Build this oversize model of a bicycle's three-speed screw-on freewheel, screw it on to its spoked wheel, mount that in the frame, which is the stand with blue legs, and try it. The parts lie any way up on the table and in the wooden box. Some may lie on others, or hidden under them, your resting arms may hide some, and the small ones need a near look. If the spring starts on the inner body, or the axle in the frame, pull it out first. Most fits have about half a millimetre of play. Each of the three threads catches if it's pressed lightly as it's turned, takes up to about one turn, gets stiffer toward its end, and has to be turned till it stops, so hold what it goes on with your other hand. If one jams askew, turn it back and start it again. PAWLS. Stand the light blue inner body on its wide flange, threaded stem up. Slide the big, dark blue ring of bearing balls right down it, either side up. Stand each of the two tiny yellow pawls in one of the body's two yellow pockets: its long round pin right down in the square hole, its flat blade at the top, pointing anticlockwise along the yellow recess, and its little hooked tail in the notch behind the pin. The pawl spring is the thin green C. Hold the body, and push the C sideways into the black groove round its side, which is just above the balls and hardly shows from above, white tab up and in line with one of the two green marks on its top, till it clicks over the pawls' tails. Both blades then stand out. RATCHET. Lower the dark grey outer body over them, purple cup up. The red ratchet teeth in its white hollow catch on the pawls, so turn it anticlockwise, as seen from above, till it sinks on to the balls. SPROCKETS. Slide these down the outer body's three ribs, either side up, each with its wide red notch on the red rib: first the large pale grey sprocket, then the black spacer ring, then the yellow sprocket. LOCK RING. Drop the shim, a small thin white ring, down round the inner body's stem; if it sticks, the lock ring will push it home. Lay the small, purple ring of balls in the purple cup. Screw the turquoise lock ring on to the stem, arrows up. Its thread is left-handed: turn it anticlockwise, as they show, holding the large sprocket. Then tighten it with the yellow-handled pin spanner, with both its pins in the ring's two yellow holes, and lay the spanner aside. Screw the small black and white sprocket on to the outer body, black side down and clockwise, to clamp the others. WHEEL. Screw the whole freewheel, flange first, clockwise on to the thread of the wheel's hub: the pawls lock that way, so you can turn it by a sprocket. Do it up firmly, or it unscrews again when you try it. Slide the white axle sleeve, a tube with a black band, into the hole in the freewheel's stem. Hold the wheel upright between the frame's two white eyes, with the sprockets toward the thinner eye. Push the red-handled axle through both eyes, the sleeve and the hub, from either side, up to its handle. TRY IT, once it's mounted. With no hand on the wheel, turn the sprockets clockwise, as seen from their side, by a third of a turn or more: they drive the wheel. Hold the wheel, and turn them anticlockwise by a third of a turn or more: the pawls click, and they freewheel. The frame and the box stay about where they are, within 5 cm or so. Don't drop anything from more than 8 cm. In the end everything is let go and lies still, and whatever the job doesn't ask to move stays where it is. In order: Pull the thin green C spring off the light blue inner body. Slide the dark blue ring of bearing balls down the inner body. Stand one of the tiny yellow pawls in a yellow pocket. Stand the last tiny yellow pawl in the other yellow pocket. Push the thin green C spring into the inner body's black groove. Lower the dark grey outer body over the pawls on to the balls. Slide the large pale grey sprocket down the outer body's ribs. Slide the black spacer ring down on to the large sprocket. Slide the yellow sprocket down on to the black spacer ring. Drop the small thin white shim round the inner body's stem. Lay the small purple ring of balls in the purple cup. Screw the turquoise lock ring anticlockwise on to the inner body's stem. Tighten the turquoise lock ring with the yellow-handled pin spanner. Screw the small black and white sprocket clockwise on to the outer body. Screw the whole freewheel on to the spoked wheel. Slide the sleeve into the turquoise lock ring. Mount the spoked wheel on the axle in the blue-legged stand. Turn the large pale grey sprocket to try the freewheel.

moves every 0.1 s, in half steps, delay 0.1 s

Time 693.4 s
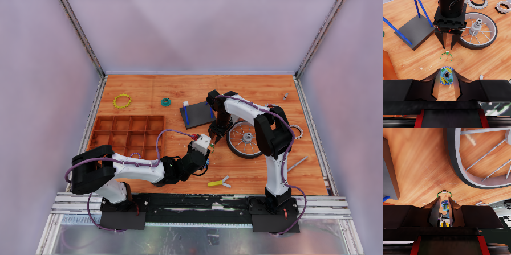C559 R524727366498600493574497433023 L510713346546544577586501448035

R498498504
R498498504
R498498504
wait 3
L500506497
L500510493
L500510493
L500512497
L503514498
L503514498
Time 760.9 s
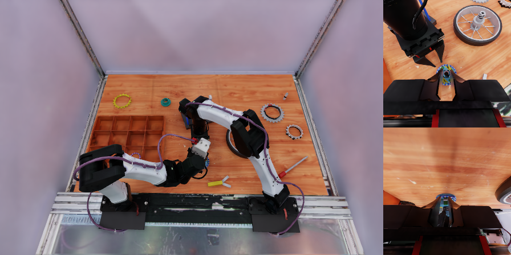C559 R506730355501599485600500507021 L510719345546544577586501448021

R502498496
R500498497
R502500496
R502500496
R502500496
R502500496
R502500496
R502500496
L500500497500500500516
L500500497500500500516
L499500498500500500515
L504496499
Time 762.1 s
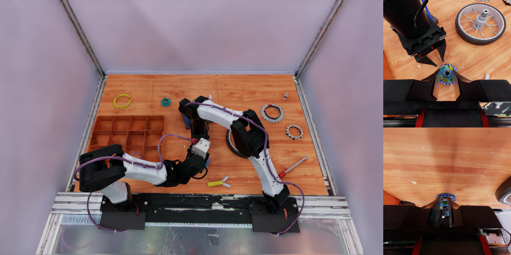C559 R506730355501599485600500507021 L509720345544545578586503449035

L510490500501502494500
L510490500500502493500
L510490500500502493500
R500470497 L510490500501502494500
R502440499 L512490499501502494500
R500422500 L512490499501502494500
R530412500508500507500 L508466501501502494500
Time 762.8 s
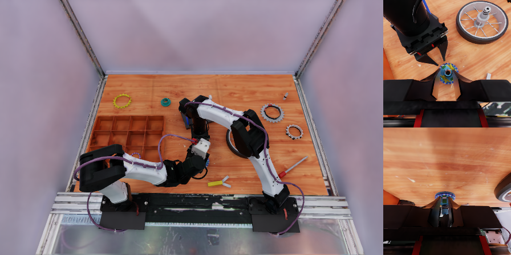C559 R507727355502599484600499507021 L509720345544546578586504449035

R562412492513498510500 L507442500
R589420487516496511500 L502432499499500496500
R592428498521494514500 L494434495497500500500
R586446504524492515500 L482456493493500508500
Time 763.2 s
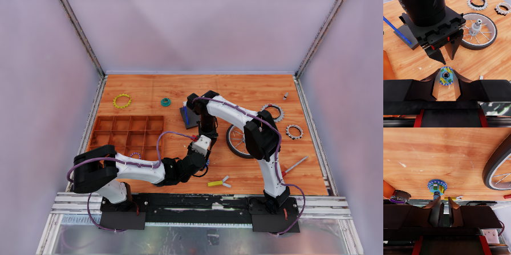C559 R516717351500599486600501506021 L511712346546542578586500449035

R559472511520490510500 L478486491491500512500
R558480513522490509500 L463500485485498514509
R559478515526488508500 L451508479479494516509
R577474509528490506500 L441506475474492515507
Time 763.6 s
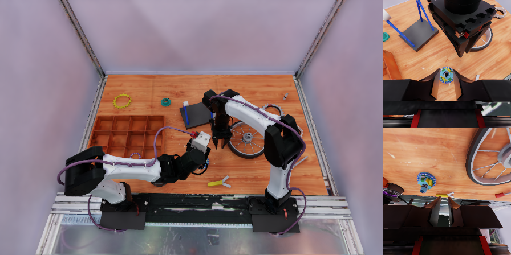C559 R528712350496599491600505507021 L509707345545545577586501449041

R561470514525492506500 L450502481477492510500
R562468518528490506500 L443510478474490512510
R565474516527490502500 L433520476471490515509
R582478508526490501500 L424520470466488518507
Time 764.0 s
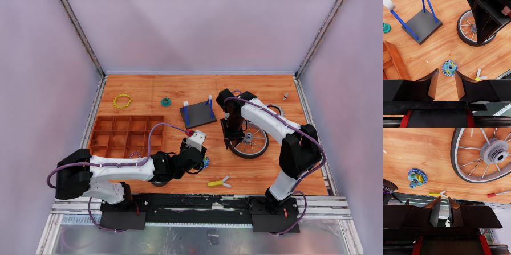C559 R539708348493600499599507509021 L503706342541553574587500451050

R565476513523492500500 L436514476473490514500
R567472514526490501500 L435514472471490515509
R568474513526488498500 L431518470469488516509
R583476507525488496500 L422518467465488517506
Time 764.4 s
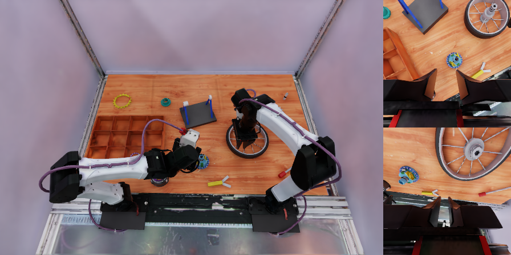C559 R549705347492600506599507510021 L495707339536564568589499455058

R569476510524490495500 L435514472471488515500
R569476510524490495500 L434512470471490515509
R573478507521488491500 L432514467469490516509
R588478503521490491500 L422516464465488517507
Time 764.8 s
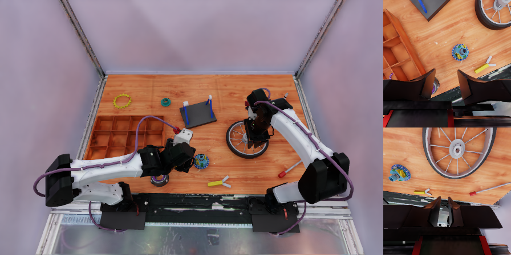C559 R560702346492599514599506512021 L487708337529573562591498459066

R570478506520490490500 L434510470473488514500
R542484506514488492500 L425512462467488516506
R515494506508488494500 L413514456462488519506
R508500507504492495500 L420512461465488517505
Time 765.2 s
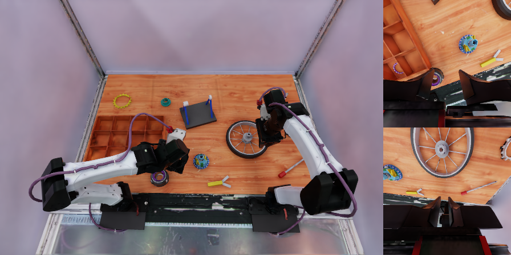C559 R570699346494597522599503513021 L479709334523581554593498463073

R506500508504494495500 L420512458465488517500
R505500509505496496500 L427512455465490517500
R505498509505496496500 L430512458466490518500
R505500509 L438510462471494515500
